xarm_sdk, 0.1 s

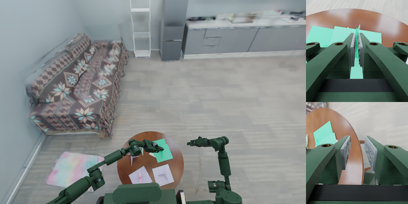R 513 -407 127, 37 44 -82, -8 -86 -50, 25. L 505 -161 80, 16 -69 -71, -94 -32 11, 5. Camera -62 -45 1274, 69 -4 -72, -6 -100 0
right.set_servo_cartesian([512.5, -406.7, 127.0, -148.8, -16.5, -14.9])
right.set_gripper_position(246)
left.set_servo_cartesian([505.3, -160.7, 79.9, 171.2, -44.3, -64.9])
left.set_gripper_position(47)

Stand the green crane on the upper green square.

right.set_servo_cartesian([512.6, -406.8, 127.2, -148.8, -16.6, -14.9])
right.set_gripper_position(258)
left.set_servo_cartesian([504.8, -167.5, 81.8, 171.1, -44.9, -64.4])
left.set_gripper_position(2)
